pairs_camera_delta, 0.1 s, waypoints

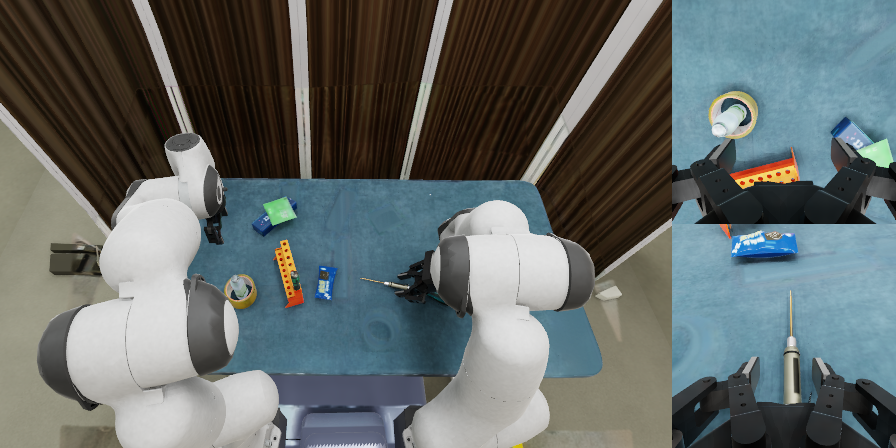R 201 187 1189, -70 25 68, 23 -81 53, 48. L -314 11 1067, 0 55 84, -4 -84 55, 85. Camera 1133, 1 -55 -84

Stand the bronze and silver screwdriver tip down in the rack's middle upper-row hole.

R: position x=-1 y=+1 z=+14 rotation rx=+0.0 ry=+0.4 rz=-0.6 grip=+1 | L: position x=+0 y=+1 z=+0 rotation rx=+0.0 ry=+0.1 rz=+0.1 grip=-1
